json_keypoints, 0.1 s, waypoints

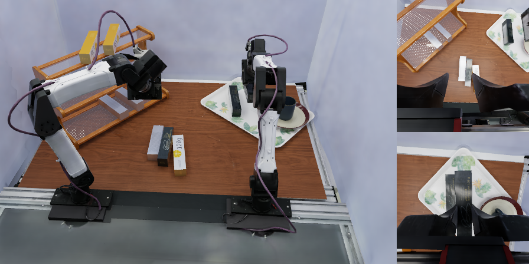R 566 -284 134, 70 8 -71, 11 -99 0, 33. L 260 103 276, 79 5 -61, 8 -100 2, 62. Camera -719 -123 1005, 74 3 -67, 5 -100 1
{"right": {"points": [482.0, -294.2, 219.0, 563.4, -257.8, 134.5, 569.5, -310.6, 134.3]}, "left": {"points": [164.4, 96.7, 348.2, 262.8, 61.7, 276.3, 256.7, 143.5, 274.8]}}

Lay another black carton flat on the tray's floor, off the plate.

{"right": {"points": [520.4, -304.0, 216.3, 603.8, -285.1, 131.5, 605.8, -305.0, 131.4]}, "left": {"points": [133.5, 47.2, 296.1, 237.5, 23.1, 227.6, 223.0, 103.7, 226.3]}}
